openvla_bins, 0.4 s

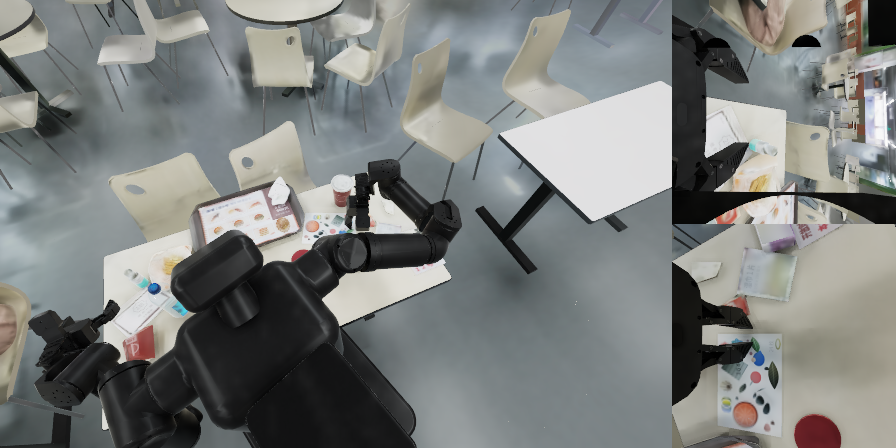R 77 6 1233, 0 49 87, -100 0 0, 28. L -753 262 958, -38 -28 88, 89 -38 27, 108. Camera 1055, 0 -54 -84

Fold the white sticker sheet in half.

128 129 131 128 128 128 62 128 128 128 128 128 128 255
